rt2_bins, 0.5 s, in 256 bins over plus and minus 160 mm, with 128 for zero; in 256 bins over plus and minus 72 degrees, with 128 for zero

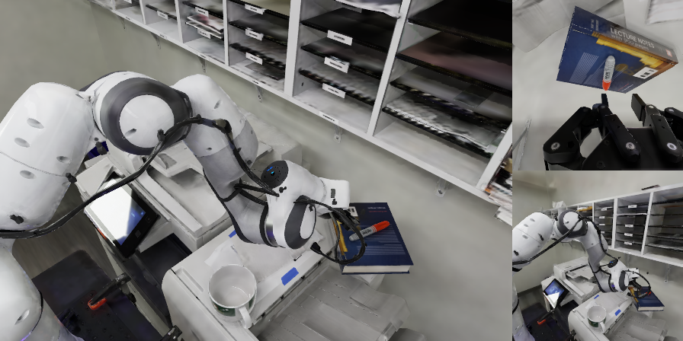R 708 -252 131, 63 -28 -72, 41 91 0, 40. Camera 46 -489 864, 57 49 -65, 65 -76 0

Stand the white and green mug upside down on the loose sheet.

0 104 125 132 143 138 119 139
